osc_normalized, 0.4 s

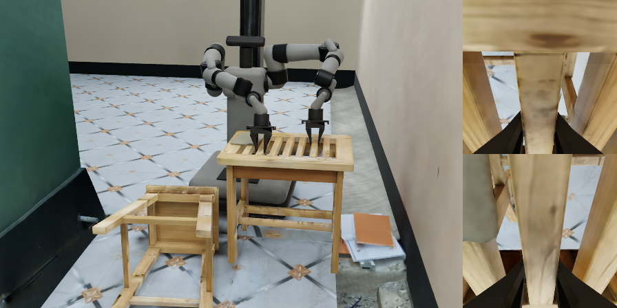R 518 175 -53, 26 4 -96, -1 100 4, 26. L 376 361 -58, 23 4 -97, -5 100 3, 24. Camera 2079 452 510, -91 -23 -34, -24 97 0

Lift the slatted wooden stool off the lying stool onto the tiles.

[0.116, 0.006, -0.243, -0.011, 0.035, 0.007, 1.00, 0.114, -0.004, -0.243, -0.013, 0.037, -0.005, 1.00]
